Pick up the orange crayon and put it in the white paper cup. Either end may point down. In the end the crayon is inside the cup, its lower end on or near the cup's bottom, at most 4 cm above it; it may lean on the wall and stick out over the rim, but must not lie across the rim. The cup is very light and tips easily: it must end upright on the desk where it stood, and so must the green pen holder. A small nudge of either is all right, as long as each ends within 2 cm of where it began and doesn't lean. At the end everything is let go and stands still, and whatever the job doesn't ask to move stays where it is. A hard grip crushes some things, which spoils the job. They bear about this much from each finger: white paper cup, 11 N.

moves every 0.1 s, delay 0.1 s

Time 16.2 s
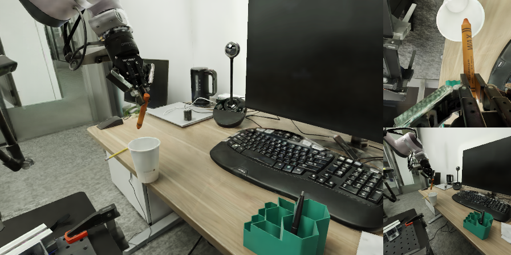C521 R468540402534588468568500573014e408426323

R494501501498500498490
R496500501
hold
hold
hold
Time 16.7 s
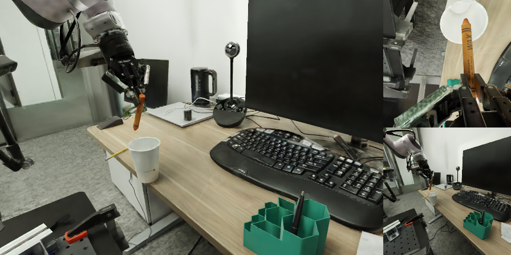C521 R466540402536587466569500573014e407428326

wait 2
R504507497498500497490
R508514495496500495490
R506526497494500493490
R502531502493500493490
R498533506493500492490
R497532506493500492490
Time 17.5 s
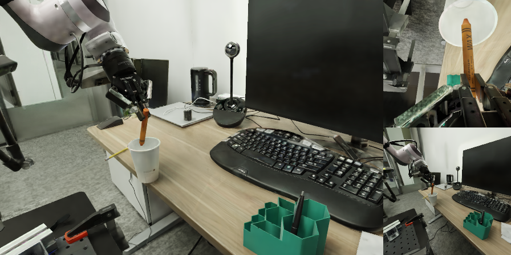C521 R468553401545578457569501573014e406434333

R499517504497500495490
R500515502
R502514501
R501522500
R499515501
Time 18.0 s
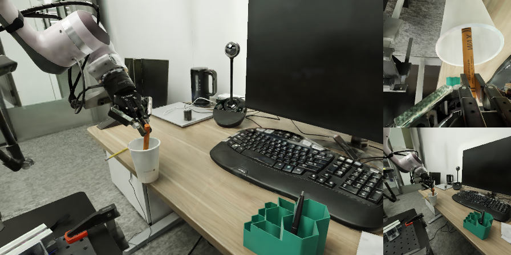C521 R468564402548575455568500573014e404441340

R499509502
R499507502
R499512501
R499511502
R500508502
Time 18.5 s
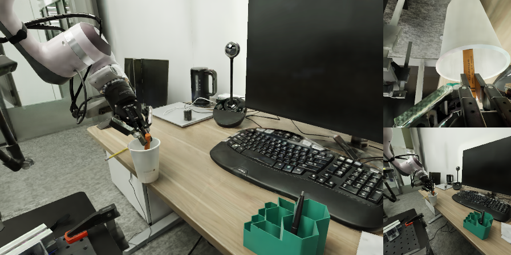C521 R467568402549575455568500573014e404444342

R500507501
R500509501
R499509502
R499505502
hold
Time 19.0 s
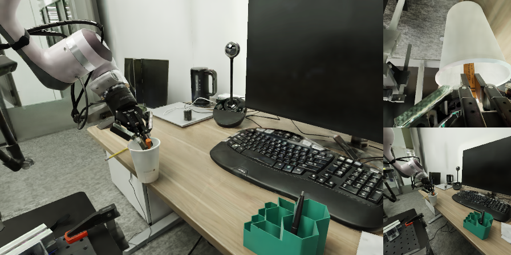C521 R467571402549575455568500573014e404446344

hold
hold
hold
R500500500500500500519
R500500500499500500519
R500499500499500500519
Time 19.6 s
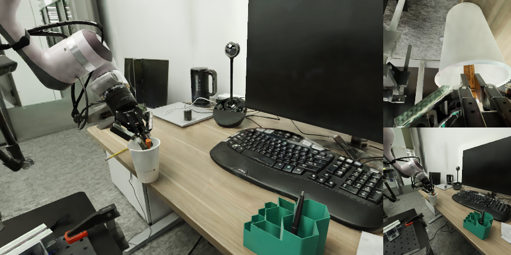C521 R467571402548575455569500573023e404446344

R500499500500500500511
R498491502
R496482503
R493470505499500500540
R491466507499500500540
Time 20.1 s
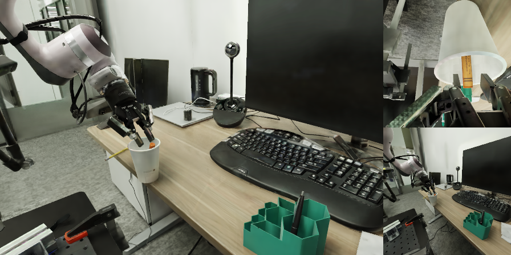C521 R466565404548575455568500573037e403444342

R489466510500500500540
R488467510500500500540
R487467510499500500532
R487468511499500500522
R492482507499500500513
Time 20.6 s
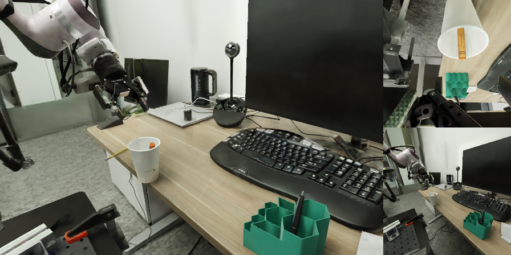C521 R460548410548575455568500573084e402439338

R498495501
R502503498
hold
hold
hold
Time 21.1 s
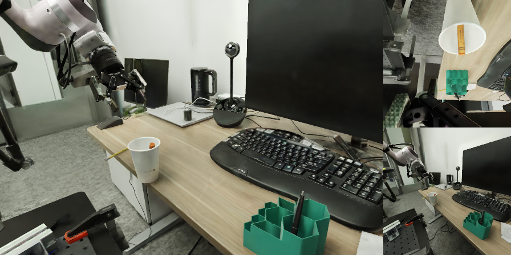C521 R459546410548575455568500573087e401439338

hold
hold
hold
hold
hold
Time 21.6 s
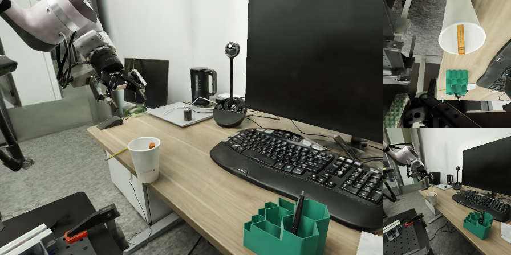C521 R459546410548575455568500573087e401439338

hold
hold
hold
hold
hold
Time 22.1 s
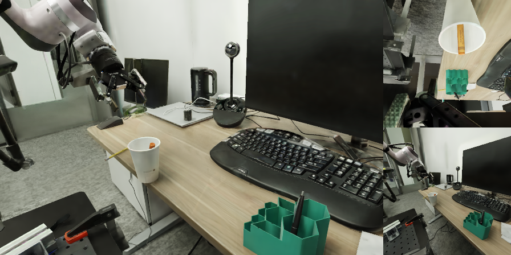C521 R459546410548575455568500573087e401439338

done
